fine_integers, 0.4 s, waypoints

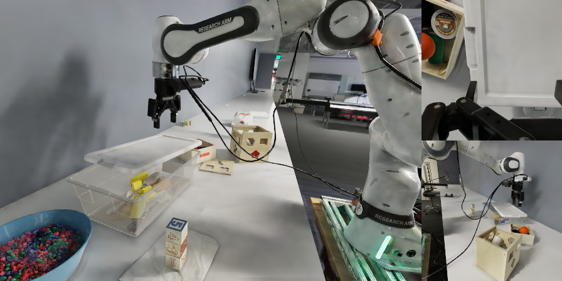R 706 -53 172, 4 -8 -100, 22 97 -7, 87. Camera 365 617 354, 23 -93 -30, -96 -26 8
70565,-5346,17162,3350,30693,-1104,8740

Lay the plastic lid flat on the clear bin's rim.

76275,-11348,14689,10732,29561,-69,8702
